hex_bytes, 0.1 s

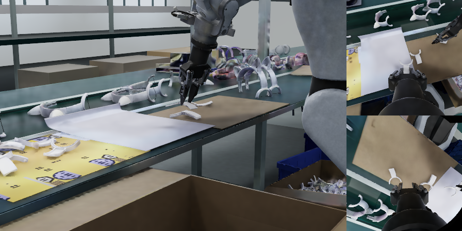R 65 267 1579, -19 98 -1, -5 -2 -100, 44. L 35 249 1349, -24 93 28, 76 0 65, 26. Camera 323, 0 21 98, 100 0 0

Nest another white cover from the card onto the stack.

7FE7E68038037F77F68128018138098088017E4D44
